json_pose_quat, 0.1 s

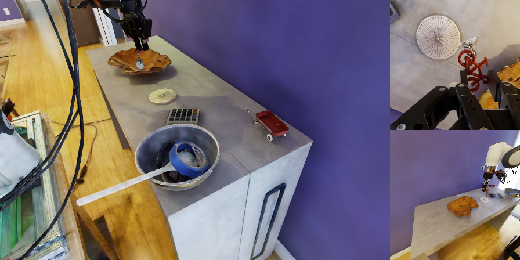R 456 250 174, 5 -6 -100, -38 92 -8, 30. Camera 191 -528 439, 39 67 -64, 84 -55 -6
{"arm": {"position": [0.456, 0.250, 0.174], "rotation": [0.019, -0.196, 0.980, -0.036], "gripper": 0.030}}

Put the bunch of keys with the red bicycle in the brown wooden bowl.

{"arm": {"position": [0.477, 0.342, 0.169], "rotation": [-0.002, -0.246, 0.969, -0.014], "gripper": 0.000}}
